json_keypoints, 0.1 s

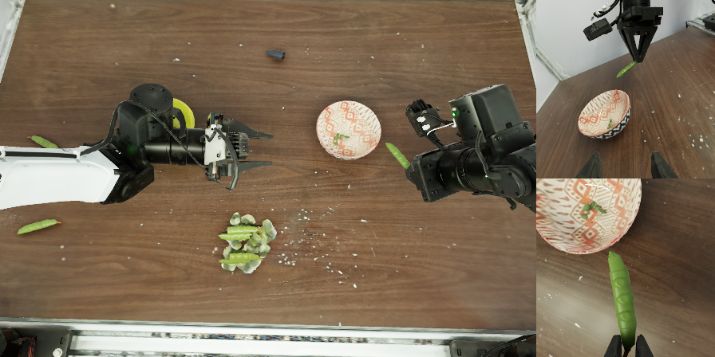R 289 -248 94, 32 27 -91, 41 -91 -13, 9. L 310 0 126, 7 -97 -21, -92 2 -39, 35. Camera 31 -19 726, 36 2 -93, 3 -100 -1
{"right": {"points": [250.6, -280.9, 202.5, 283.3, -235.4, 95.5, 294.8, -261.3, 91.8]}, "left": {"points": [301.1, 116.7, 151.8, 284.3, 0.2, 115.7, 334.8, -0.8, 137.2]}}

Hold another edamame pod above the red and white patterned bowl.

{"right": {"points": [319.7, -244.8, 227.2, 342.0, -179.0, 128.5, 361.5, -195.1, 125.5]}, "left": {"points": [362.4, 81.1, 138.5, 333.3, -30.5, 95.0, 382.9, -39.0, 119.8]}}
